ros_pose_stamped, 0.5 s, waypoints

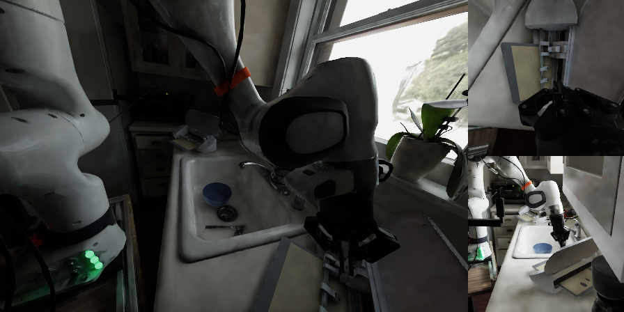R 415 -427 163, 11 -36 -93, 34 -86 37, 9. Camera 120 -421 441, 56 71 -42, 81 -58 11
pose: {position: {x: 0.4147, y: -0.4271, z: 0.1630}, orientation: {x: 0.964, y: 0.182, z: 0.024, w: 0.190}}
gripper: {position: 0.0095}

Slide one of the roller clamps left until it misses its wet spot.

pose: {position: {x: 0.3998, y: -0.4099, z: 0.0785}, orientation: {x: 0.971, y: 0.181, z: 0.027, w: 0.152}}
gripper: {position: 0.0007}
